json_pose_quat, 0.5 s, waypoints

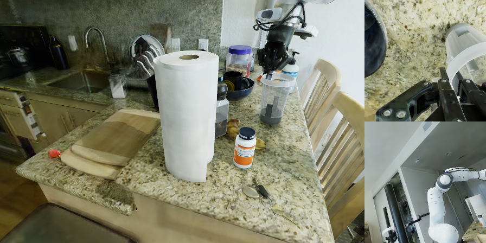R 610 -71 151, 1 21 -98, -98 18 3, 12. Camera 238 571 395, 69 -50 -52, -60 -80 -3
{"arm": {"position": [0.610, -0.071, 0.151], "rotation": [0.071, -0.636, 0.765, 0.077], "gripper": 0.012}}

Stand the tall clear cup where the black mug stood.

{"arm": {"position": [0.611, -0.072, 0.144], "rotation": [0.077, -0.641, 0.761, 0.071], "gripper": 0.032}}
